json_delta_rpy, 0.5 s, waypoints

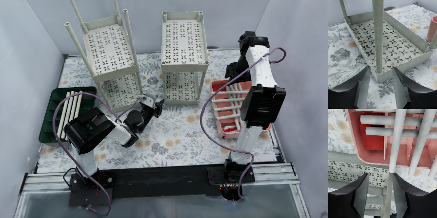R 398 -335 170, 13 -6 -99, -99 -2 -13, 35. L 340 -3 125, 85 -52 6, -53 -85 0, 34. Camera -173 -25 929, 49 0 -87, -4 -100 -2

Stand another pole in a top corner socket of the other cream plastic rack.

{"right": {"position": {"x": -18.3, "y": 11.4, "z": -21.1}, "rotation": {"roll": 4.1, "pitch": 6.8, "yaw": -0.6}, "grip": 0.39}}
